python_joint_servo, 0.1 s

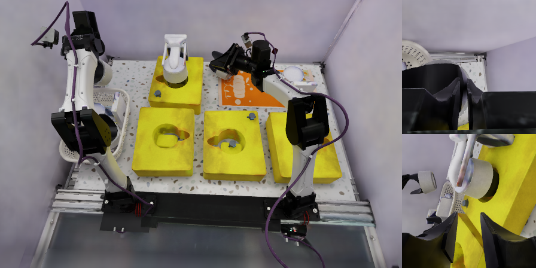R joints 18 121 95 13 -37 51, 521 -6 218, 55 81 -19, 32 -42 -85, 33. L joints 10 106 114 -50 -43 -69, 462 483 300, 41 76 -50, 85 -11 52, 9. Camera -165 18 893, 47 3 -88, 4 -100 -1
right.servo_j([0.313, 2.120, 1.660, 0.221, -0.649, 0.890])
right.gripper.move(0.033)
left.servo_j([0.181, 1.855, 1.989, -0.876, -0.746, -1.205])
left.gripper.move(0.009)

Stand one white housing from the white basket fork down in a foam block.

right.servo_j([0.325, 2.091, 1.700, 0.131, -0.678, 0.972])
right.gripper.move(0.032)
left.servo_j([0.115, 1.759, 1.883, -0.758, -0.672, -1.327])
left.gripper.move(0.000)
